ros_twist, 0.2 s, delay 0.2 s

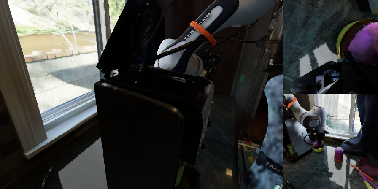R 458 34 79, 17 24 -96, 52 80 29, 2. Camera 240 538 446, 41 -83 -39, -90 -44 0

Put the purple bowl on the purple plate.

twist: {linear: {x: -0.001, y: 0.001, z: 0.009}, angular: {x: 0.00, y: 0.00, z: 0.00}}
gripper: {position: 0.000}
